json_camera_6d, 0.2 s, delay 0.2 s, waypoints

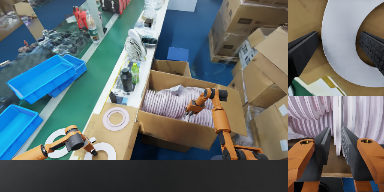R 324 130 991, 0 44 90, 97 21 -10, 17. L -325 344 874, 0 59 81, 72 56 -41, 60. Base. Camera 924, 0 -59 -81
{"right": {"position": [0.324, 0.130, 0.991], "rotation": [0.234, -0.872, 0.430, 0.972, 0.209, -0.105], "gripper": 0.017}, "left": {"position": [-0.325, 0.344, 0.874], "rotation": [0.691, -0.583, 0.426, 0.723, 0.558, -0.408], "gripper": 0.060}, "base": [0.000, 0.000, 0.000]}

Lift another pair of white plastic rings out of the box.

{"right": {"position": [0.325, 0.131, 0.995], "rotation": [0.233, -0.871, 0.432, 0.972, 0.209, -0.104], "gripper": 0.020}, "left": {"position": [-0.325, 0.344, 0.874], "rotation": [0.687, -0.586, 0.429, 0.726, 0.555, -0.405], "gripper": 0.062}, "base": [0.000, 0.000, 0.000]}
